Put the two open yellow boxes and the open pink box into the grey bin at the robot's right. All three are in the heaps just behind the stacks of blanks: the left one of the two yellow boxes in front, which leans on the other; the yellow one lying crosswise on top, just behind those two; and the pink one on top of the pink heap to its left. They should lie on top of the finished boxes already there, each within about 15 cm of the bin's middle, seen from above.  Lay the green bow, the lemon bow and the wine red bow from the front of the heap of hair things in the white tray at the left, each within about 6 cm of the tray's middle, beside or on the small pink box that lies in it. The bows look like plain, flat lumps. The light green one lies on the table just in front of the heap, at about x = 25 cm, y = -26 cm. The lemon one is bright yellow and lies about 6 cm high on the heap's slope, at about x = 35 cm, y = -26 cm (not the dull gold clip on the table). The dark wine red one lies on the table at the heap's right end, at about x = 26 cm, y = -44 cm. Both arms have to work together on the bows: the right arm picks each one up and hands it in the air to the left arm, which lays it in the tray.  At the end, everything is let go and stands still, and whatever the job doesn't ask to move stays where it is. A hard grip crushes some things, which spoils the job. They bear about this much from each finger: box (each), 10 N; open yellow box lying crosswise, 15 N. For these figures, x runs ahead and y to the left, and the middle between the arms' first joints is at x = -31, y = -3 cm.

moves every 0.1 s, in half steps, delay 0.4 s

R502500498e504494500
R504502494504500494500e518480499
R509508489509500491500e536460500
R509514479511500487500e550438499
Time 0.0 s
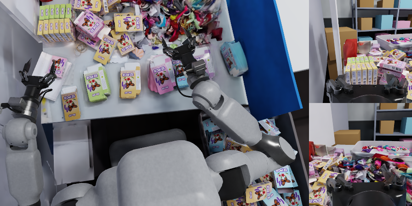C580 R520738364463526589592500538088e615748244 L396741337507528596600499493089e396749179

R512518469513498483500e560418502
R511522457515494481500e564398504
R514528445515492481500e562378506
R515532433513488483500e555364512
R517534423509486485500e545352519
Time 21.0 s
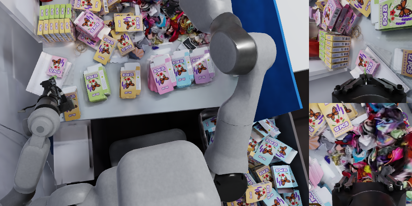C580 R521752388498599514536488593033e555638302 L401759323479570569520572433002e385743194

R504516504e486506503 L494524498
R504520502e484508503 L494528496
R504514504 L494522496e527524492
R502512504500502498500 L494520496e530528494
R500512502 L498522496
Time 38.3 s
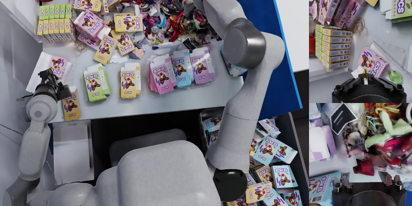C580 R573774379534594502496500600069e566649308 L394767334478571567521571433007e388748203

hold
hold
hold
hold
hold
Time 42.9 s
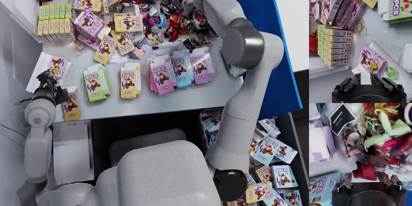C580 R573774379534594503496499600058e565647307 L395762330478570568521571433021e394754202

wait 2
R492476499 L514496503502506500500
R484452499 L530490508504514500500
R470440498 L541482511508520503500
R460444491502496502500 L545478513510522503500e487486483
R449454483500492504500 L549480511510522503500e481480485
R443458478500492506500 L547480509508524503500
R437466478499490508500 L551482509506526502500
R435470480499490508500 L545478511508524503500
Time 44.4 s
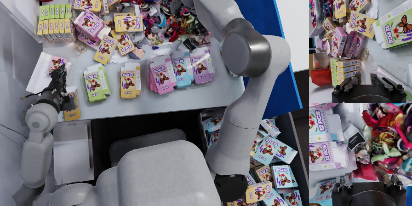C580 R554756372528596504489500599058e562635299 L414755334501562578499578438023e392751198

R429488485501486508500e506496496 L547480509508524503500
R429490485501486510500e510500499 L547480511508524503500
R429490485499486510500 L549478511510524501500
R429490487501486510500 L549480511510524501500
R427490487501486510500 L549482511508524501500e489490517
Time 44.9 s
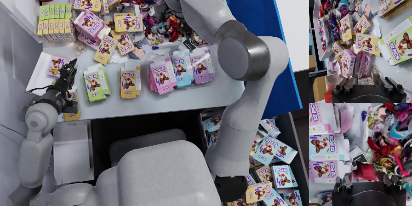C580 R537753368521598506478499598058e559632297 L428749336518557581484582446032e390749199

R429490485501484510500 L549480511508524501500e489490521
R429490487501484510500e506508506 L547480509508524503500
R429492487499484510500e509512509 L549482509510524501500
R429494485499486512500 L551480511510524501500
R431494487501484512500 L551484511508524501500
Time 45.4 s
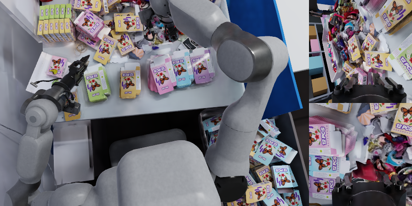C580 R519751364512599508466497594058e559631297 L441744338535551579473586457032e388748203

R429492487501484512500 L551480513510526499500
R427494485501484510500 L553486516510526499500
R427494485501482512500 L551490517508524499500
R454494493501488508500e511518513 L531494512504514500500
R464496496502490506500e515520515 L525498516504508500500e496494524
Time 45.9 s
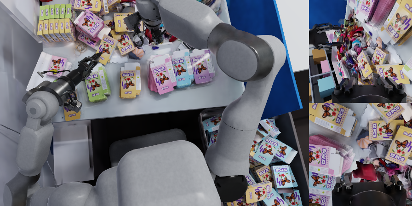C580 R502749361501600509454493589058e559633298 L454740340552545573463588471032e387748209

R457496491499488510500 L531500516504508500500e498494526
R455494491499488510500 L531504516502508500500
R474496500502494504500 L517498511
R478496501502494504500 L513502511
R476496498502492506500e509514509 L511504513
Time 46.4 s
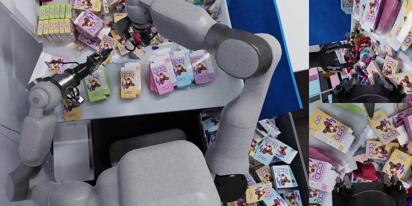C580 R488748357493599508444489582058e558636300 L463738343562541566460590482032e388748217

R478496501502492506500e513518511 L513506511e495492512
R482498499500494504500 L511504511e491488509
R482496499500496504500 L507506511
R484496501502496504500 L507504511
R482496499502494504500 L507504511
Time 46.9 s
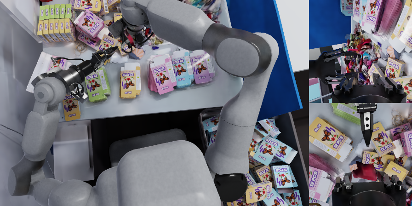C580 R481748356487599508439486578058e558637302 L467740346564541565459590483032e389749221

R484496499502494504500e509514509 L509504509
R490498501e509514509 L506500506e496494506
L504498502e494492502
hold
hold
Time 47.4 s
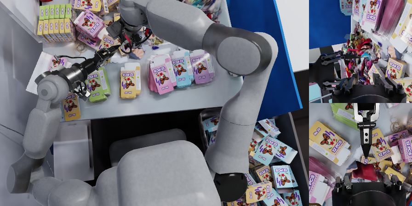C580 R477747355484598507436484575058e559639303 L469741348564541565459590483032e389748223

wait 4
L511506515
L520512525
L526512526
L521510519
L517508517
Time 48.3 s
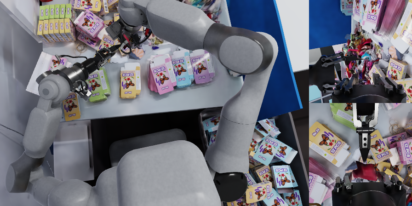C580 R476747355483598507436483575058e560641304 L470741349564541565459590484032e389747224

Re508512507 L515506513e501496514
Re509514509 L513504511e499494512
L509506511
L507506513
L511504511
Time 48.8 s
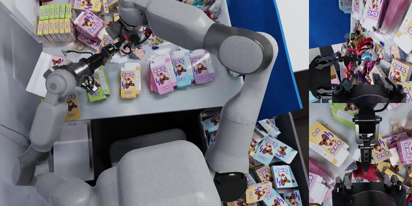C580 R476747355483598508436483575058e560641304 L475744354564541565459590484032e392749229

L508504507500502500494
L506502502500502500494
L504500502500500500488
Re506510506 L504500500500500498488
Re506510504 L504500500500500498488
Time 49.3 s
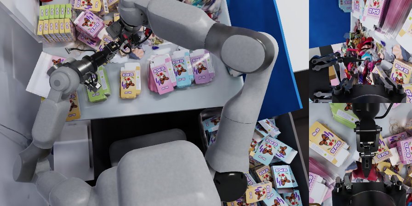C580 R476747355483598507436483575058e562642305 L476745356564541565459590484031e393749231

L502500500500500500490
L502500500500500500492
L500500500500500500494
hold
hold
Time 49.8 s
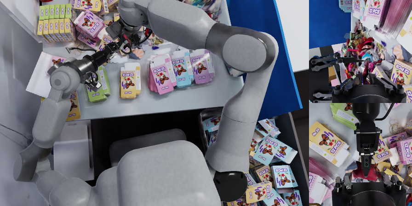C580 R476747355483598508436483575058e562643305 L477745357564541565459590484014e393749232

hold
R500500500500500500514 L500500500500500500495
R500500500500500500514 L500500500500500500504
R519498513500500500510 L485488481
R536494526 L468476464
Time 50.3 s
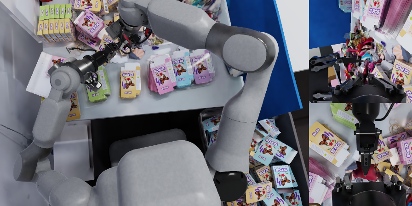C580 R476747355483598507436483575058e562643305 L477746357564541565459590484009e393749232

R528496534500512504500 L447480460500492502500
R508502531497520508500 L438490464498488502500
R491506519497524512500 L434500466494478500500
R481504515497526514500 L428504473494470500500
R473502510497526516500 L434510471492468499500
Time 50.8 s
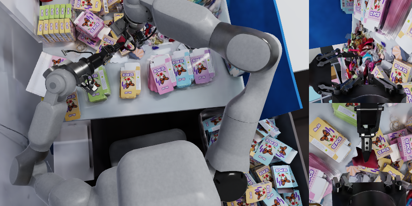C580 R480747358483598507437483575071e565644305 L473742353564541566460590483008e390747227

R469504510497526516500 L431514475492466501500
R469504508497526514507 L433516477492468499500e483480449
R468502506497526514507 L433516477490468499500e485480455
R466502506497526516505 L431516477490466499500
R465502508495526516500e492496499 L433514477492466497500
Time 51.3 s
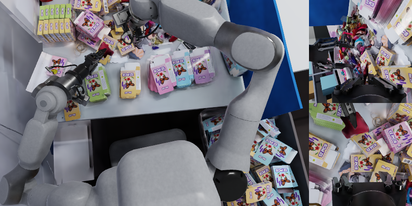C580 R477747363474596510455479587071e568647306 L457742347549543575466589471008e385744214

R465504508495524516500e484488497 L433518477490468497500
R469500514499524514500 L431518477490470497500
R469500512497526514500 L431514479490470497500
R465502508495526514500e486498501 L431516477488468497500
R465502510495526514500e478488499 L433514477490470497500
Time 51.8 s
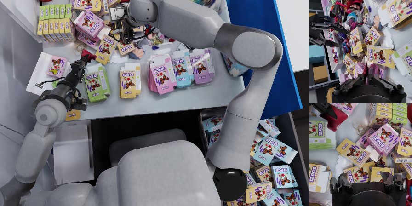C580 R468748365463592514484478596077e569651308 L437746341522550584481587454008e382741203

R469502512497524514500 L433514477490472497500
R469502512497526514500 L431514477490474497500
R467502508495526514500e478494501 L431512477490476497500
R466500506495524514500e468480496 L430516475490476499500
R469500512497526512500 L428516473490476499500e513516493
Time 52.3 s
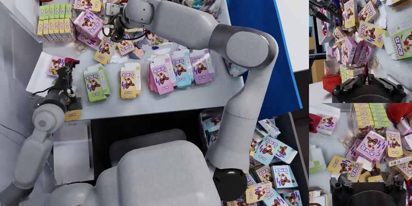C580 R459748369455587522511481598077e566651309 L419750336501557582499582443008e382739198

R471502510495526512500 L430518473488478497500e518524495
R470504506495526512500e474496500 L433518475490478495500
R470504506495526512500e468490498 L431522477492478497500
R471504508497526512500 L435530476490480499500
R486504505500516506500 L459520483492488499500e512516499
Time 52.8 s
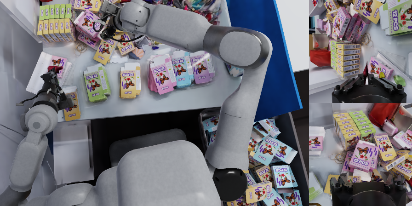C580 R451748372451582530537488592077e562651309 L402754330485564575513576437008e382739196

R484512501498510504500 L469524490496494500500e522528493
R480512507498514506500 L472532492498494498500
R479512509498514506500 L469538488496494500500
R488506503500508504500 L482520493
R491508507 L492520497e522526495
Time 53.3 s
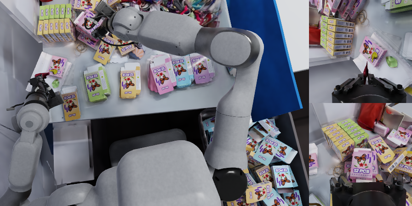C580 R445749374450578538555495583077e557652310 L388759325475570567524572435008e384741194

R490514505 L494522500e530532496
R490514505 L498528496
R493510508 L494518498
R493510508 L494516498
R494510506 L494516500e522520497
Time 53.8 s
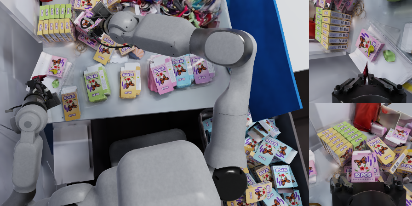C580 R441751375451577541562498579077e554655312 L384765324473570566526571435008e388745192

R494510506 L496518498e524524498
R496508506 L498518498
R496506504 L498510498
R498502502 L498504500
Le508508501
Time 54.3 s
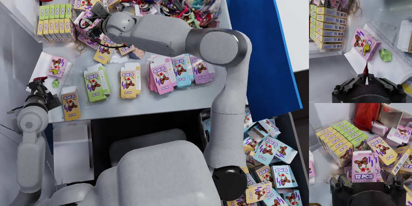C580 R439754377451577541562498579077e552657313 L383770324473571566526571435008e392750191

Le508508501
hold
hold
hold
R496504504 L498504502500500500508
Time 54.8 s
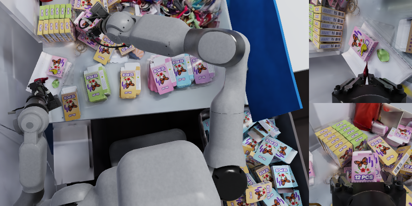C580 R439755377451577541562498579077e551658313 L382772323474571566526571434008e394752190

R494510506 L498510502
R494514506498498500500 L500514502
R496510504 L502512502
R496508506 L502514500e518516501
R494510504 L502514500e522518499
R494512504498500502500 L502516498
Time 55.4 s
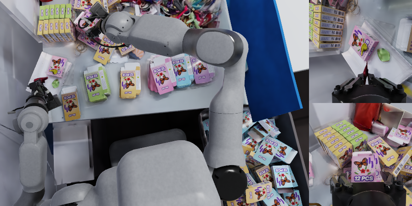C580 R438756378450577540561498579077e550659313 L382772324473571566527571435009e395752190

R496508504e502516506 L500512498
R496508506 L500512500
R494510506 L500514500
R493512508 L502518498
R494510504 L502516498e518514497
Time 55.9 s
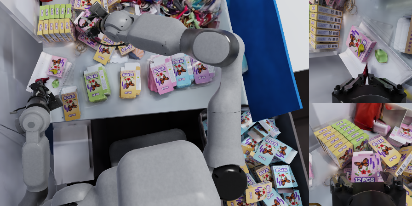C580 R437758379450577539561499579077e549661314 L382775324474571566527571434009e398755190

R496508506 L502510498e518514501
R494510506 L502504498
R492512505
R494510504
R498506504500500500495e504516504
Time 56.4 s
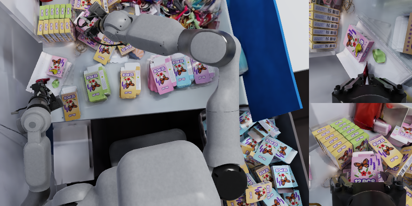C580 R435761380450577539561500579077e547664315 L382778324473570566526571435009e400756190

R500504502500500500495e506514504
R502500502500502500495
R502498502500500500495
R500500500500500500495
R502500500500500500495
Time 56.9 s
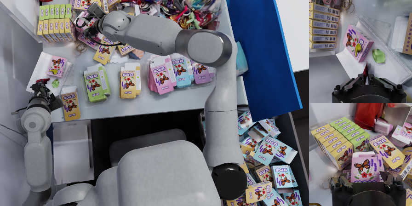C580 R434763381449577539560499580075e546666315 L382778324473571566527571435009e400757190

R502500502500500500495
R500500500500500500495
hold
hold
hold
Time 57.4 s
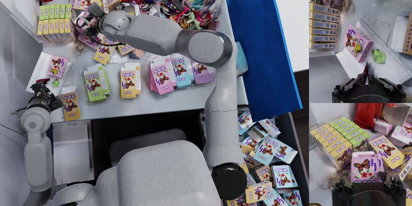C580 R434763381450577539561499579067e546667315 L382778324473571566527571435009e401757190

R506470494500500500495 L500500500500500500516
R513442491500500500495 L502500498500500500516
R508442495500500500495 L502500498500500500512
R521458481498500500508 L500496498
R538462468 L500494494
